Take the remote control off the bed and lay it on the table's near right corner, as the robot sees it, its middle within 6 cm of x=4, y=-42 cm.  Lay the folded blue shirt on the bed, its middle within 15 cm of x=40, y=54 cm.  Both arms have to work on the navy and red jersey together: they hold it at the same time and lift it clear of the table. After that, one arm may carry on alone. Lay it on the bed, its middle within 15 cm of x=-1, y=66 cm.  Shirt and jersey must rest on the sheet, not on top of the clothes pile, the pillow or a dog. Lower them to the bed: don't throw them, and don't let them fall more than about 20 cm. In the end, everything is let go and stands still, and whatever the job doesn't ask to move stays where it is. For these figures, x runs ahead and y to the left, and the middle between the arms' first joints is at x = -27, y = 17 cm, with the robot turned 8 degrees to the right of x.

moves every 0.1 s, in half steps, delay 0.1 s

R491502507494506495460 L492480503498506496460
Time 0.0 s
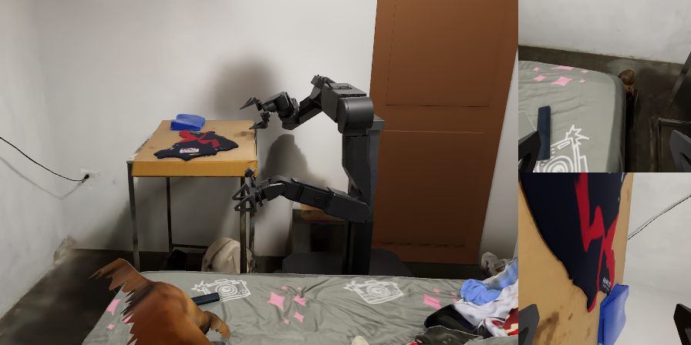C519 R479613759409540492461408494100e539621834 L471665636408536488487502599099e588675639

R480500520489514491460 L483456504497512494460
R471504525483518488465 L469418505492516499466
R463500530481522488486e495472510 L467400505490518499487
R469500525485518488500e495464514 L473416507492518501500
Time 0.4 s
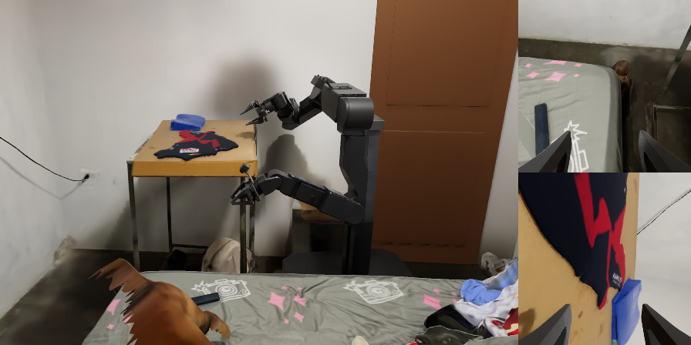C519 R476615761411546495454411507050e539621834 L468660637411546494495504600050e581674635

R470502533493518487500 L475420510492518501500
R468502535485522486500 L477424510493518493500
R469500529487518491500e497470510 L473420509492516499500
R469498529485518490500e497460514 L473418509492516501500
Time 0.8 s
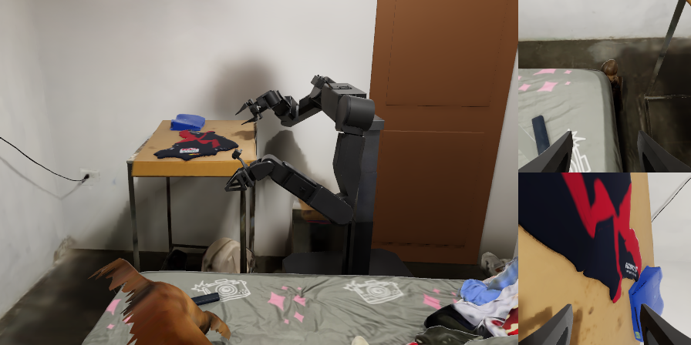C519 R471616765416554500448418522049e538617835 L464647639414551503508507599050e568670627

R470502537487520485500 L474428515493518493500
R468500535489520489500 L473432509492514497500
R467498531487520489500 L466436515493510493500
R467498529483520486500e491460509 L466452523496508483500e417442461
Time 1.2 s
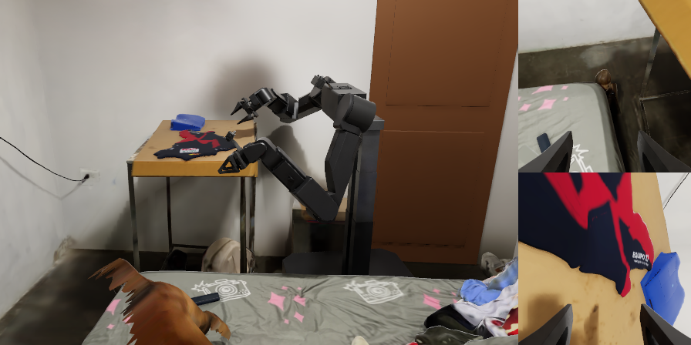C519 R466617771421562504443426536049e537612836 L459633641417555510518510598050e553663621

R468496523485518492500e493452511 L461452526497510490500e426440456
R472502539493518489500 L462458522493502487500
R470504539487520485500 L458472534498496478500
R469498533487520489500 L459474544500500484500e428378416
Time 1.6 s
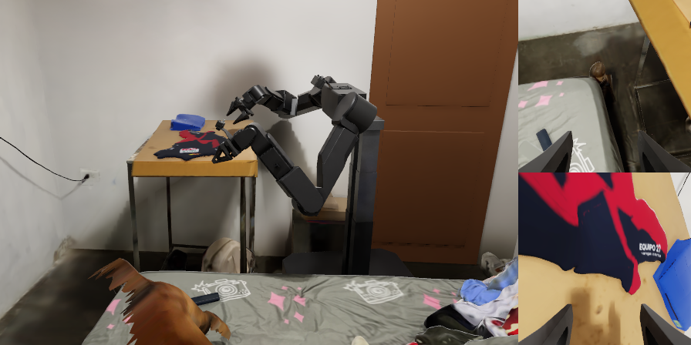C519 R461618774428569505442436550049e535607837 L453625648425564513522506597050e538651615

R467494531483522490500e491466505 L463478526485494484500e428352414
R463498526479522486500e488460503 L459492532496484478500
R472498535493518489500 L466498535492492483500
R469500543487522489500 L466498537495488485500e439398504
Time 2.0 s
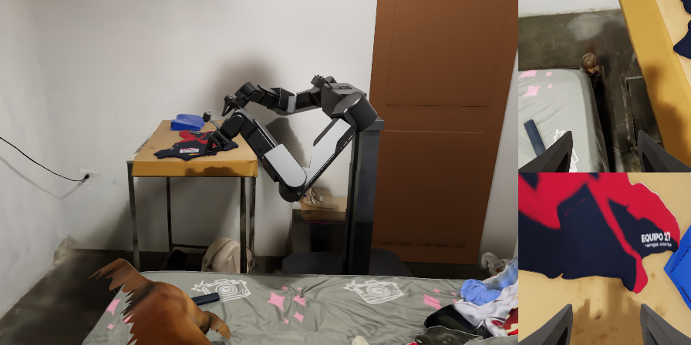C519 R455619778436576504443449565049e532603837 L446619656432573508516504599050e522625604

R468504539482524484500e492472501 L465512545500480478500e432384519
R457498546478528484500e486466499 L455502548494480479500
R457498550482528482500 L453496549498478482500
R456502554480532482500 L458510554500478478500e439410570
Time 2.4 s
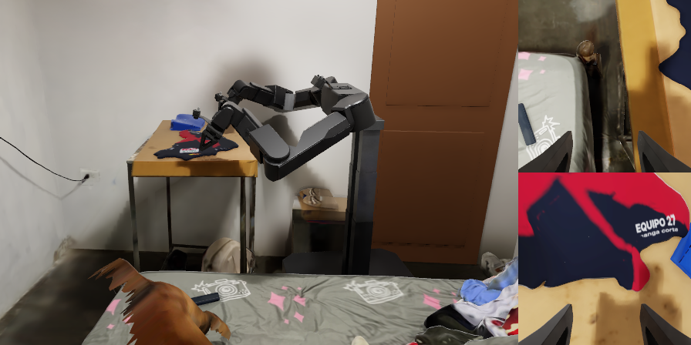C519 R449620783446584502449465578049e530600836 L439620667442582502504500600050e509605609

R455502544478530482500 L457508548498476480500
R457500530478524484500e477472492 L454500538498476484500
R463496526479522488500e482460496 L462504534500480484500
R474496538491520489500 L468504521499482488500
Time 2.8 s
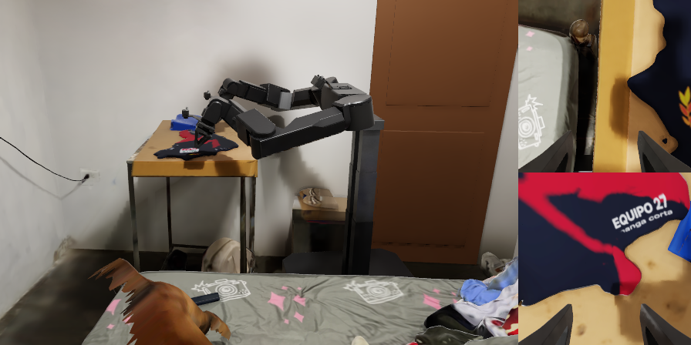C519 R442621789458591496460485590049e526598834 L433621679455589497490498600050e499592624

R487500531495514493500 L478500504499488494500
R486498521494510495500 L483502504499490494500e491460527
R486496515492510495500e496466502 L483502506499490492500e491454529
R482494514490510495500e494460499 L477488506494490499500
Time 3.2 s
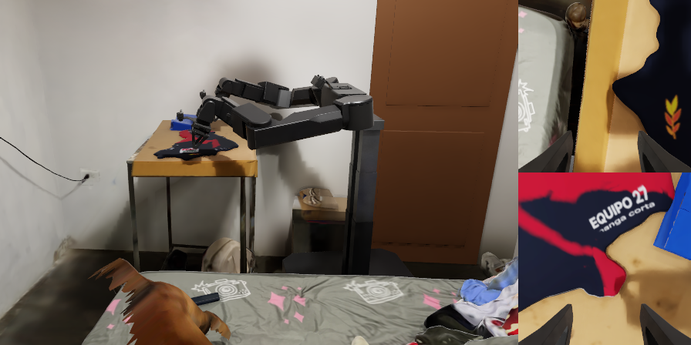C519 R439622793462593494467492594049e525595834 L430623683463593496483498599050e496586632

R490494521498508496500 L483494508498490498500
R491498527496510496500 L488504503498492496500
R492496523496510496500 L488502503499492494500e498466524
R490494519494510495500e498466500 L488498503500492496500e498458524
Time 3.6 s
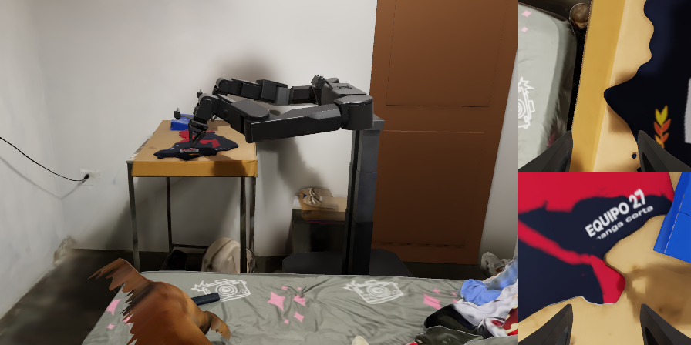C519 R437623794465594493471496596049e523590833 L428623687466594495479498598050e494582638

R491494513494508497500e500460500 L480486496494492501500
R496492522502506498500 L490494495
R500494524 L493500493
R500494518 L495500491
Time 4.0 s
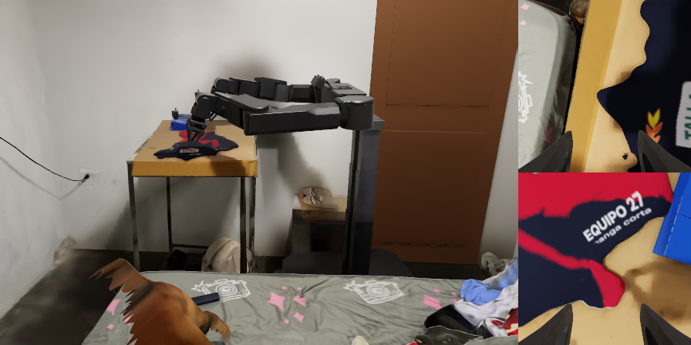C519 R435623794467594491473500596049e522586833 L426622688468594493476499597050e494578642

R501492514 L497500492
R501492514 L497498494
R501492514 L497498494
R501494512 L497498494
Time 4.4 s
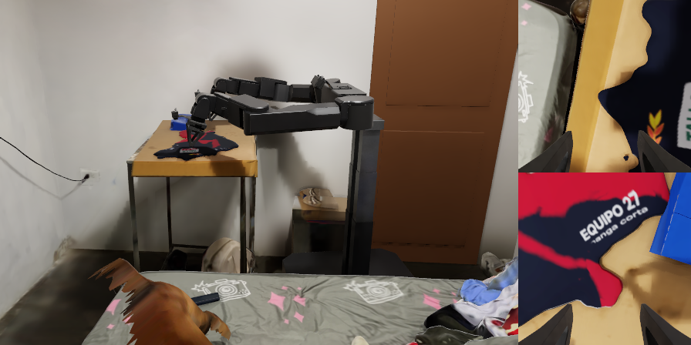C519 R435622795467594491474500597049e522586833 L426622687468594492476500597050e494577642

R501498506 L498498496
hold
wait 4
R498516504500500498500 L492516499502500498500
R495532506501500494500 L484532498503500494500
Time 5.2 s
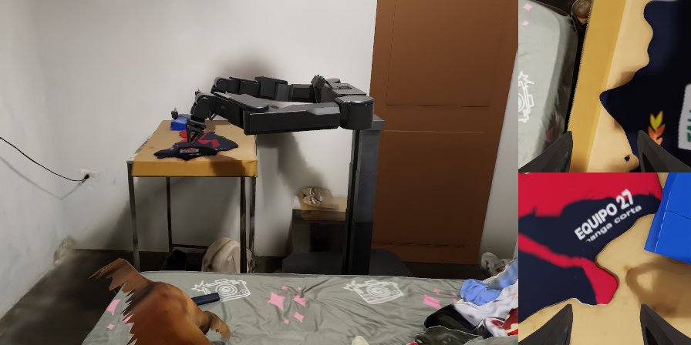C519 R435622796467594492474500597049e523586833 L426622687467594492476500597050e494577642

R493552507503502490500 L480550498503498490500
R494560503503500488500e483496488 L483560504505498488500e495514526
R496562496503498488500e481494488 L487554505505498488500e495508526
R495534491503498494500 L487526491
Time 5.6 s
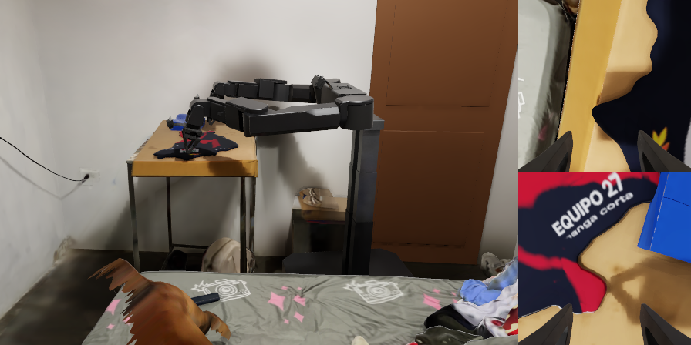C519 R435631800473596493476500597049e522586833 L422630687474596495476498597050e493580645

R489516487 L494524497
R491518485 L500528504
R495526485500496498500 L503534506
R498530484e487492491 L503532508e499504510
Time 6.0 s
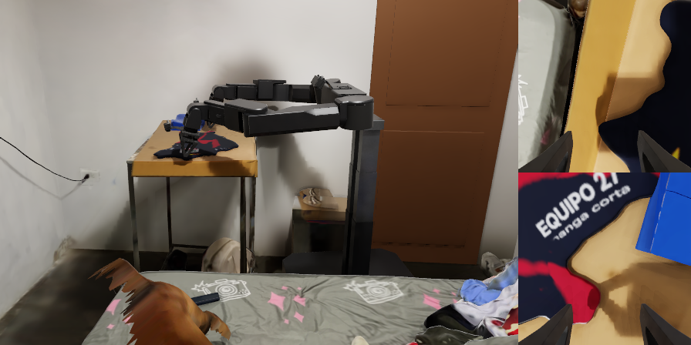C519 R434633801472596494477499597049e521585832 L420633686473596494475500597050e493580647

R499534486e485490490 L501526506500502496500e499498512
R497522490 L498518500
R495518491 L496518500
R497522492500500496500 L498522500
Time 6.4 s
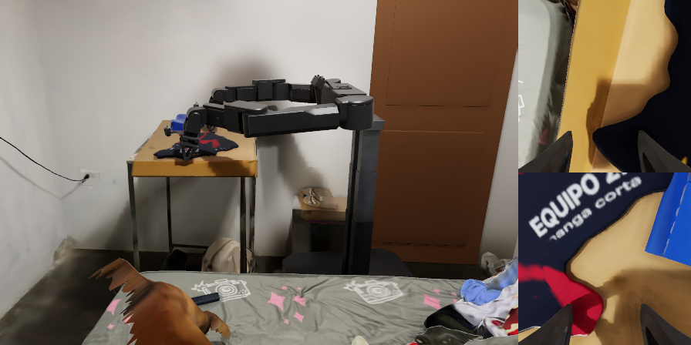C519 R434637800474596494476500597050e520584831 L420637686475597495476499597050e493581648

R499522490 L502520502
R499520488 L504520502
R499520488e491496493 L506518503
R499520488e491496493 L506518503
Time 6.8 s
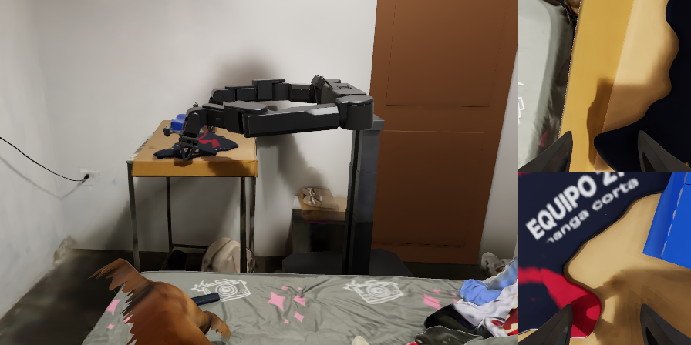C519 R434637800474596493476500597050e520584831 L420637686474596494476499597050e493581648

R501520488 L506518505
R501518488 L506518505
R501518488 L506518505
R501518488 L506516505
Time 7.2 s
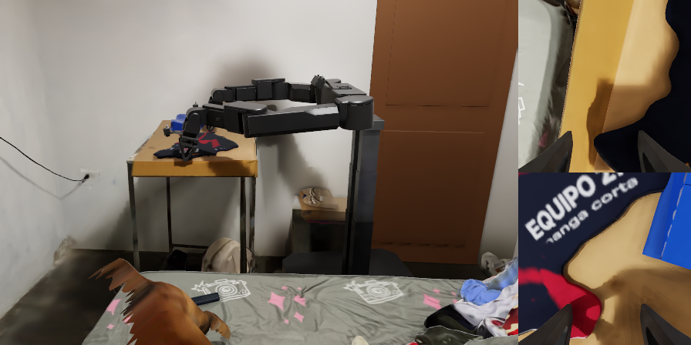C519 R434637800474596493477500597050e520583831 L420638686474596494476500597050e493581648

R501518488 L506516505
R501518488 L506516503
R501518488 L506516503
R501518488 L506516505
R501518488 L506516503
R501518488 L506516503
R501518488 L506516505
R501518488 L506516503
R501518488502496498460 L506516503502500496460
R501518488502496498460 L506516503502500496460
R504518500502500498465 L505516494500498496465
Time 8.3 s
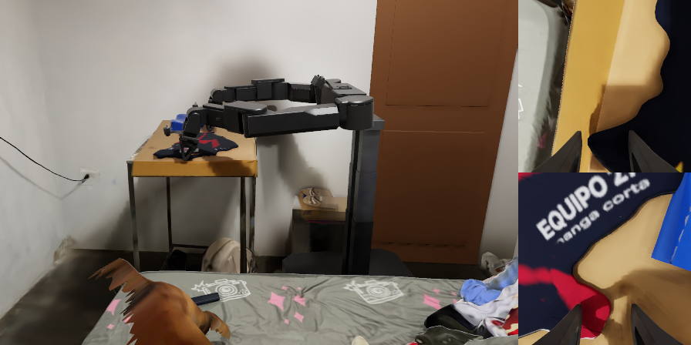C519 R433637798474596493475500597026e519583831 L419637687473596494476499597025e493581649

R507520509502502496484 L506516501500500496485
R508518505500500496488 L506512497500500496486
R508518505500500496488 L504512496500500496486
R508518505502500496488 L506512499
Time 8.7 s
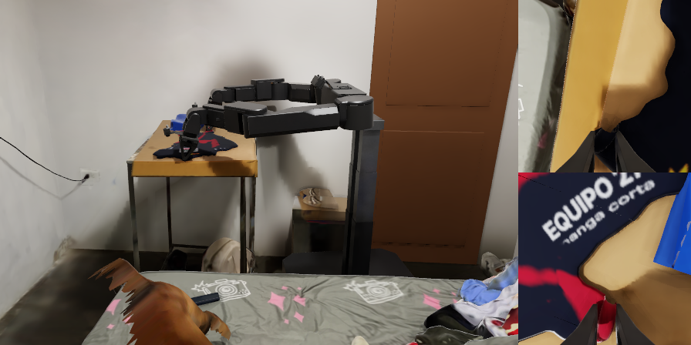C519 R433637798473596493475500597013e519583830 L419638687473596494476499597015e493582649

R508518505 L506512501
R508516505 L506512501
R508518503 L506512501
R508518503 L506512501
R508518505 L506512501
R508518505 L506512501
R508516503 L506512499
R508516505 L506512501
R508518505 L506512501
R508516503 L506512501
R508516505 L506512501
R508518505 L506512501
R508518505 L506512501
R507490495500500500490 L508484503500500500490
R507464489500500504490 L510458503500500504490
R505420474497498512490 L511416507497502510490
R500380462494496521490 L507376509496504518490
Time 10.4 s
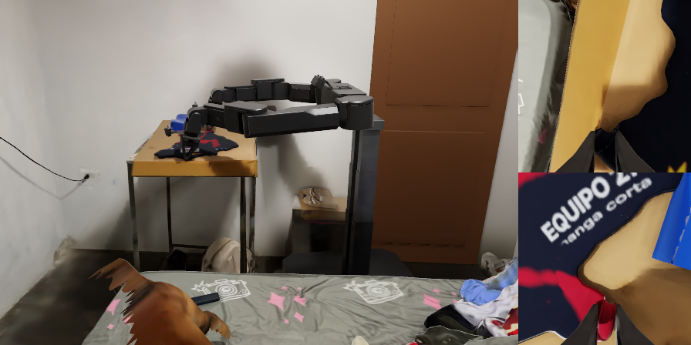C519 R434636798474596494478500597013e519582831 L422637687475597494474500597015e493580648

R494352455493496529490 L502346516496506524490
R495346447493494529490 L506348519496506522490
R502358438493492527490 L510362503496506522490
R505364434493494525490 L514370483494504521490e529406471
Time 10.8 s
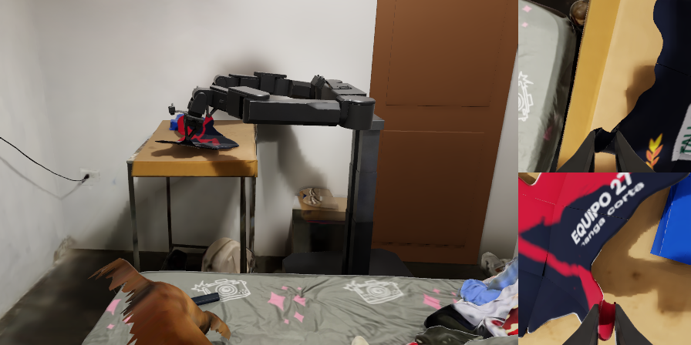C519 R434616792463592491478500598011e521577832 L424615689467594492476499597015e495567645

R515382413496490522490e495452487 L523386454494502519490e538410446
R517392393496488522491e484448480 L527392434492502521490
R527424392499486512492 L531420433496502516490
R528450404499486508492 L532444443497504512490
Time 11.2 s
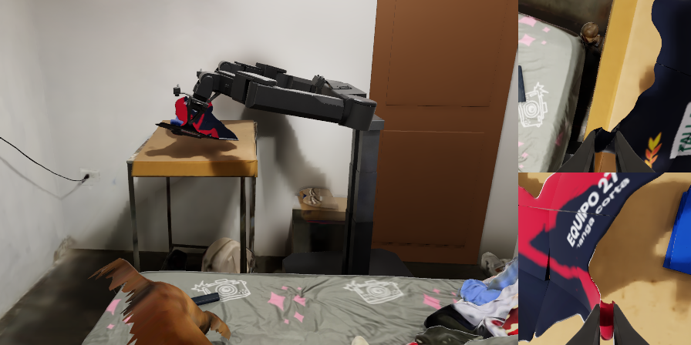C519 R436597778452587488478501597009e520570830 L428599680459591490475500597015e500555636

R527456414499488508492 L529450451497504512490
R520460442499490508492 L519454470497504510490e531456467
R520460438499490508492e492456481 L520454464497502510490e536454463
R523462432497492506492e490450477 L523448450495502514490
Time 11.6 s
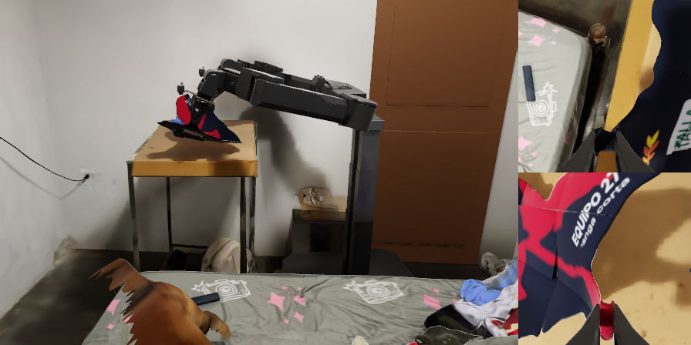C519 R439594765452587486474502597009e516567825 L433595671458590490476499597015e505551626

R529456416501488508492 L529454437499502512490
R521466434499488506492 L521462454499500510490
R523474436500490504492 L522464464497502510490
R527472432498494504492e485460470 L524462458497504510490
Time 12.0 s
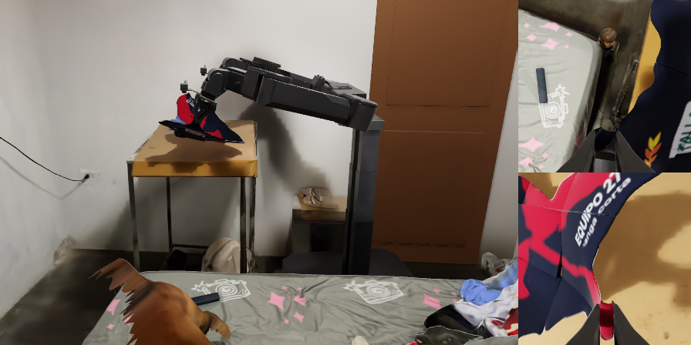C519 R442592755452586484472502596009e512561821 L437593660456589489475499597015e511549616

R533468409499486506492e480452458 L530458439497504512490
R525464436503488508492 L519464448499500510490e544474458
R524474442500490504492 L520466458497502510490e542474464
R529482435500492502492 L525462452495502512490
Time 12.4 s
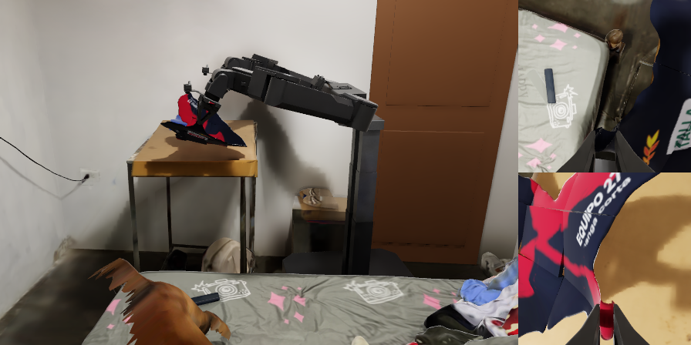C519 R445590743452586482469502595009e508556814 L441592650454588489476499597014e518548607

R535480415500488502492 L534466439499502510490
R529478431500488504492e488464463 L523470452499500508490
R526474438500490504492e491462465 L520468458497502510490
R528474439502492504492 L523464454497504512490
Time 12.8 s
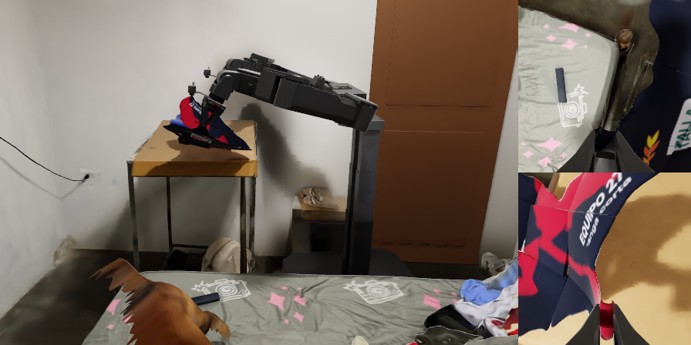C519 R449590732453586480467503594009e504554807 L446592640454588488476500597014e525548599

R535480415500488504492 L533464435499500512490
R531480435500488504492 L523470450499498510490
R532482441500490502492 L522474462497502510490
R533482433498492502492 L523470456497504512490
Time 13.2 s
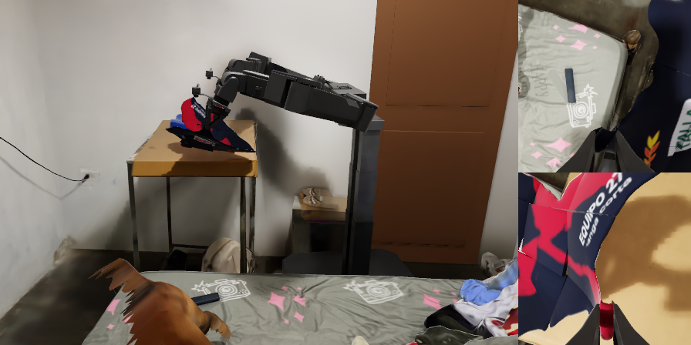C519 R452590721454587481465502594009e500551798 L450592630452587488476500597014e532549591

R539480410498486504492 L533470435499500512490
R533480433498486504492 L523474450499498510490
R532486443498488502492 L522478462499502508490
R532492439498492500492e491484455 L524478458499504510490
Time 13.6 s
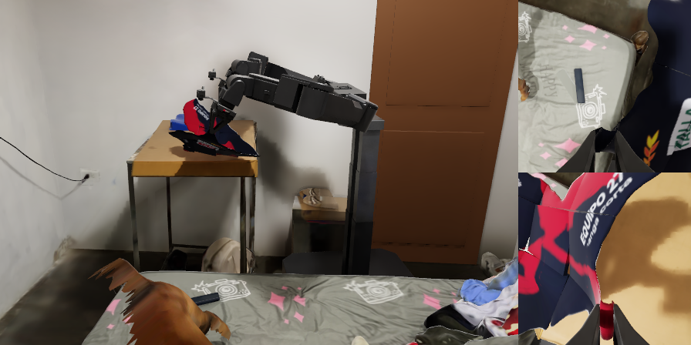C519 R456590710454586479462502592009e496549789 L455593620451587488476499597014e541552585

R541494416498488500492e484484436 L535480437499500512490
R530488439500490502492 L527480452499498510490
R528490447498490502492 L524484464499500510490
R530494441496492500492 L526486462499504510490
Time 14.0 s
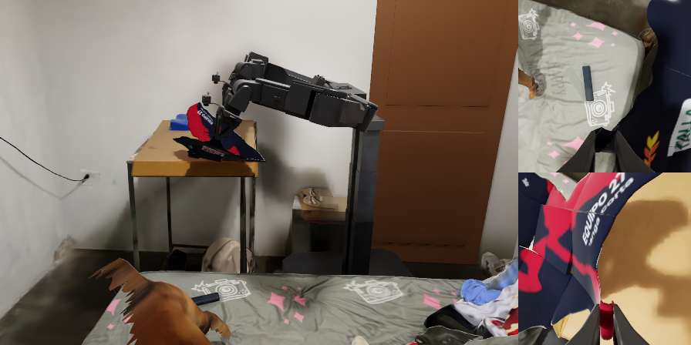C519 R460591699455587477458502591009e493548780 L460595610451586489476499597014e550555579

R540500420496488498492 L538496442501500510490
R532498441498490500492 L527490454501498508490
R527500452498492500492 L523500468501500506490
R529506449496492500492 L523508468501504508490
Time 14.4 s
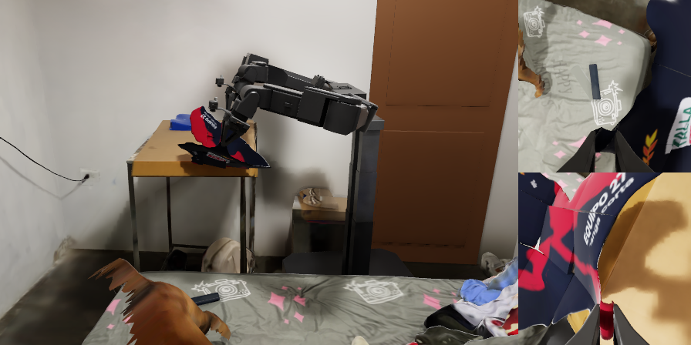C519 R465593688456586475454502589009e491549770 L465598601449586490476497597014e559560574

R537514429496490498492 L537520451501500508490
R532504447498490498492 L530510463501498506490
R526504458498492500492 L522512480501502506490
R526508460496494500492 L522518482501504506490
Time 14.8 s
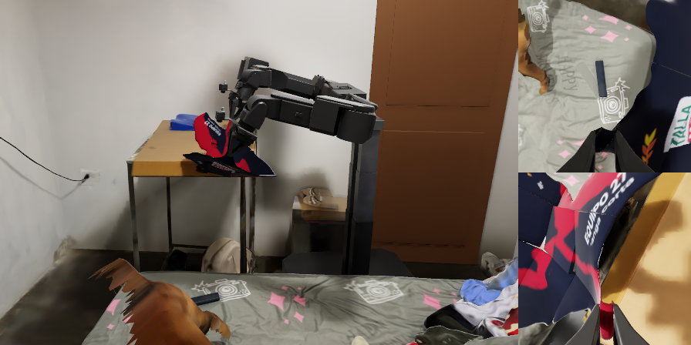C519 R469597679458587473451503587009e489552762 L471604592448585491476495597014e568564571

R535518447496490500492 L537534468504500504490
R529506457498490500492 L527520473
R523506468498492500492 L523524488504500502490
R519512470496494502492 L521530494504504504490
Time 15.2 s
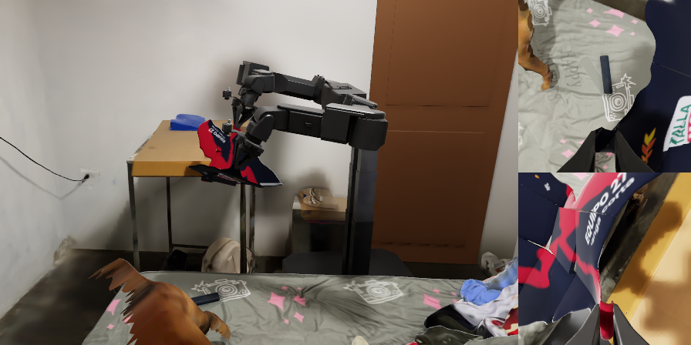C519 R473602672460587472448504585009e487555756 L476612586448585492475493597014e575568569

R528524463496490502492 L531544487504504502490
R525512470498492502492 L527530487
R520508478498494502492 L523530494504502502490
R521512476498492504492 L518538500506504505490
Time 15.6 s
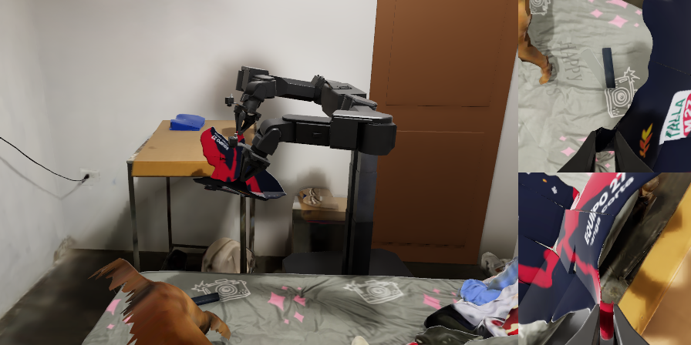C519 R476607668462587470446505584009e486560752 L481621583448585495475491597013e580571568

R527526471498490502492 L531556493506502499490
R524516478498492502492 L525536492
R522512480498494502492 L519530494504500502490
R520514478498494504492 L517536494506502505490
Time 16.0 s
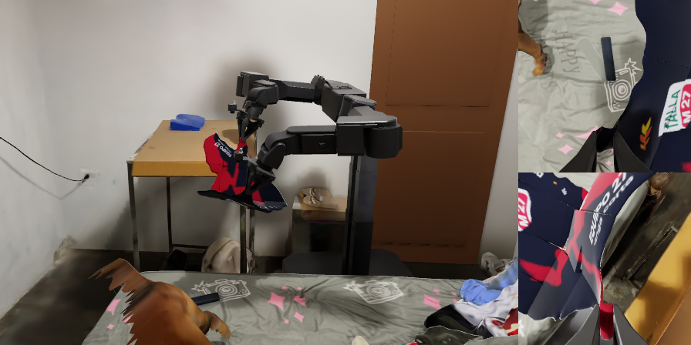C519 R479613664463587468443506582009e485565748 L485632582449586499477488596012e583573568

R529526473498490502492 L534558485506500499490
R524516480498492502492 L524536482
R518512482498494502492 L518532484504498500490
R518514478498492504492 L515540487506500505490
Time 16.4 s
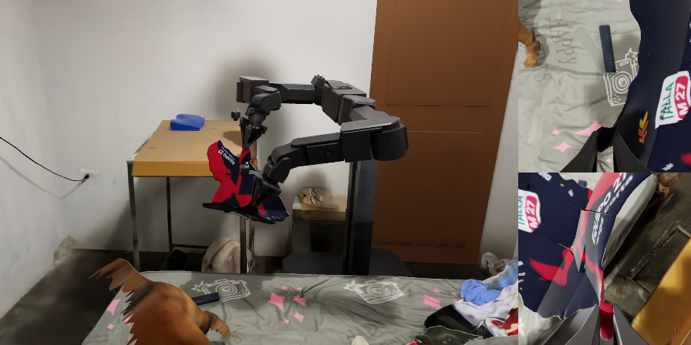C519 R482619661465588467441507580009e484570745 L490642581449586503478484596011e586574567

R525528472500492502492 L532560481506496499490
R518514482500494502492 L524538482
R516510482498494502492 L518532486504498502490
R514514481496496504492 L515540491506500505490
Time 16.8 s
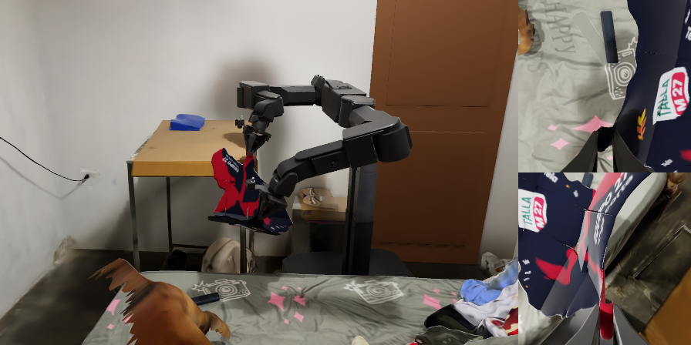C519 R485625658466588466438506578009e484574741 L494652579450586507478480596011e587575567

R523530476498494500492 L534562483506498497490
R518516480 L522538484
R510510483 L516534485502496500490
R508516483498498504492 L515540493506498505491
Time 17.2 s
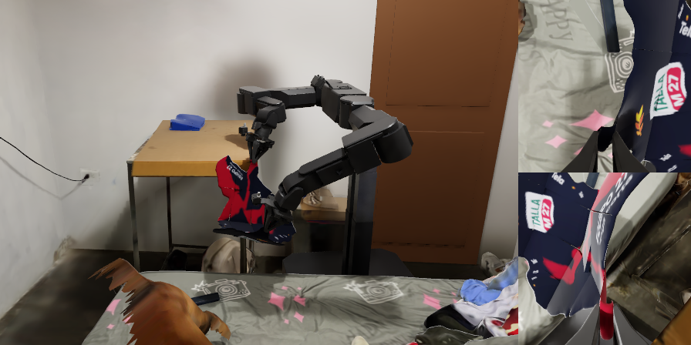C519 R489631655468588465436507576009e484580738 L499663578451586510478476595010e585576567

R518530478 L531562495508500499491
R512514483 L519540492
R508512485498498502492 L513536495502500500491
R506518484498498502492 L507542509508502505491
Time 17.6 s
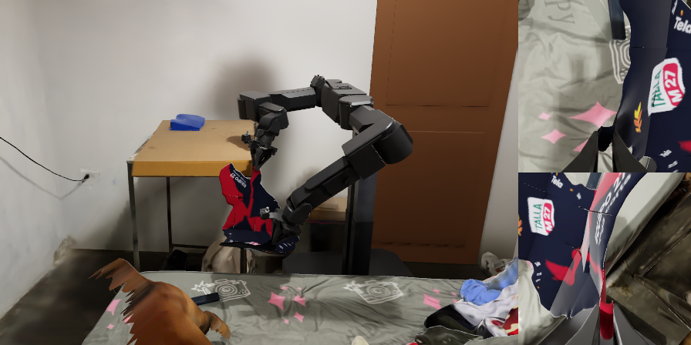C519 R491638653469589466435507576009e485585735 L505673577451586514477472593010e584577567

R514532483500498498492 L523562510508502499491
R512514485 L516540500
R505512486 L512536501504502500491e486520499
R504518484498500502492 L509544509508502505491e480528500
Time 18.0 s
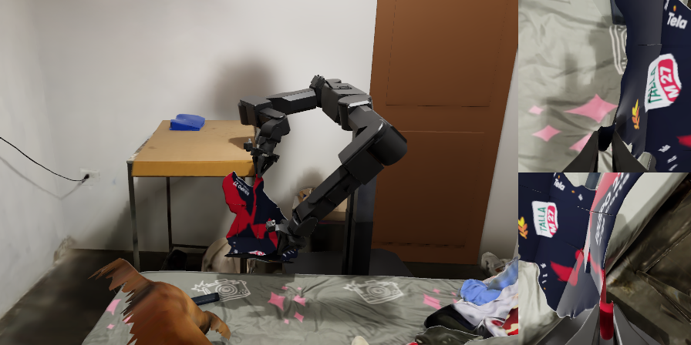C519 R494645651471590466434507575009e486590733 L510684579451585518477467592010e578580567

R512528485 L515556508508502501491
R508514485 L500530504506502503491
R503506486500500502492 L494522501502500504492
R501506488 L504526504504500504492
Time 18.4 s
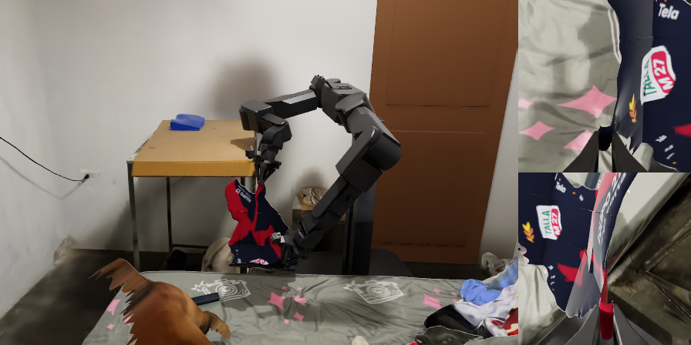C519 R496651650472590467435507575009e487595731 L514693580451584523478462590009e574585567

R505508486 L507528507
R503504488 L502522502502500500492
R499498490 L496514504
R499494490 L494512503502502502492
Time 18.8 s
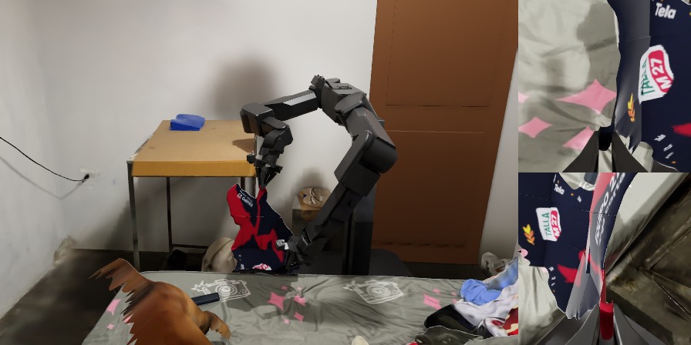C519 R497655649473591469435507576009e487597729 L517699581451583525477460589009e572588568

R499494488498500502492 L493510505e500514500
R499494488 L493508505502502502492e502514500
R497494490 L487504505504502504492
R497494490 L483502504503502506492
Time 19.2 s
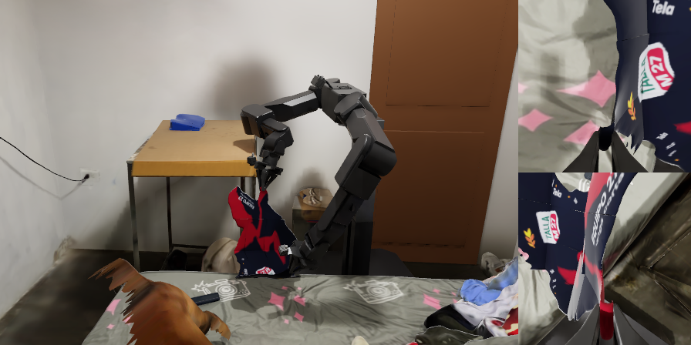C519 R498657649473591469435507576009e488598728 L520703581452584527477459588009e571591568

R497490490 L483500504
R497486490 L484496502
R497484490 L481492504
R495484491 L481492504
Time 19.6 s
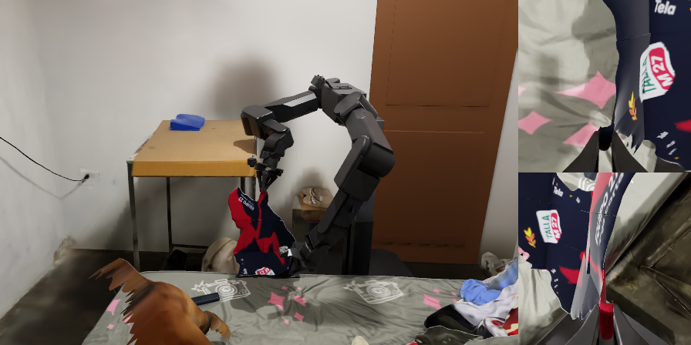C519 R498658649473591469435507576009e488599728 L520704581451583527478458588009e570592568

R495484491 L481492506
R497486492 L481492506
R496490496 L483492504
R496490496 L488494503
